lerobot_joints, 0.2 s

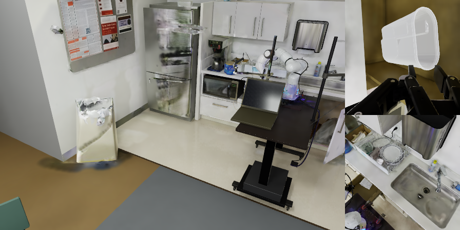R joints 61 66 20 -109 -101 115 73, 208 460 -181, 74 -6 -67, -67 -1 -74, 32. Camera -3036 -241 1180, 76 45 -46, 51 -86 0
{"j1.pos": 61.2, "j2.pos": 65.7, "j3.pos": 20.3, "j4.pos": -109.0, "j5.pos": -100.9, "j6.pos": 115.0, "j7.pos": 73.0, "grip.pos": 37}

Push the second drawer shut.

{"j1.pos": 64.3, "j2.pos": 62.0, "j3.pos": 22.7, "j4.pos": -114.3, "j5.pos": -100.1, "j6.pos": 111.2, "j7.pos": 78.1, "grip.pos": 36}
